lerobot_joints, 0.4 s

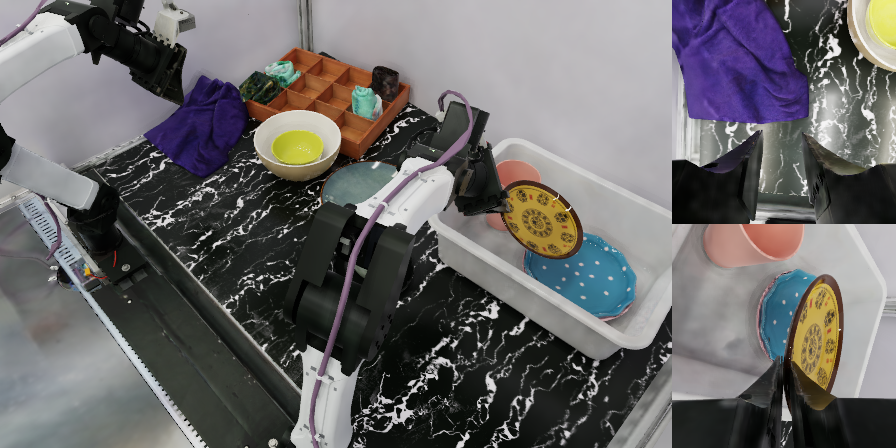R joints 18 103 83 -20 19 -39, 489 -229 191, 79 -9 -60, 41 -64 65, 4. L joints 23 61 59 -48 11 13, 257 387 201, 66 7 -75, 10 -99 0, 30. Camera -109 -472 823, 45 48 -76, 73 -68 0
{"right_j1.pos": 18.0, "right_j2.pos": 103.5, "right_j3.pos": 83.4, "right_j4.pos": -19.7, "right_j5.pos": 19.1, "right_j6.pos": -38.6, "right_grip.pos": 4, "left_j1.pos": 22.8, "left_j2.pos": 61.2, "left_j3.pos": 58.9, "left_j4.pos": -47.8, "left_j5.pos": 10.8, "left_j6.pos": 12.7, "left_grip.pos": 36}

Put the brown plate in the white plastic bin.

{"right_j1.pos": 11.1, "right_j2.pos": 108.8, "right_j3.pos": 92.2, "right_j4.pos": -20.0, "right_j5.pos": 10.7, "right_j6.pos": -37.1, "right_grip.pos": 0, "left_j1.pos": 22.8, "left_j2.pos": 61.2, "left_j3.pos": 58.9, "left_j4.pos": -47.8, "left_j5.pos": 10.8, "left_j6.pos": 12.7, "left_grip.pos": 35}
